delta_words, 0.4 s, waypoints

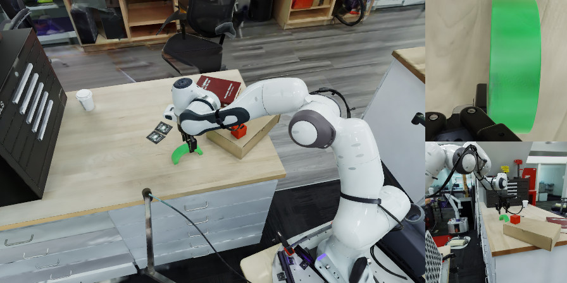R -108 964 825, -1 100 2, 46 2 -89, 70. Camera 1057, 0 75 66, 100 0 0

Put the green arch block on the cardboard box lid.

R left 11 down 32 away 10 tipnear 1 ccw 1 open 1
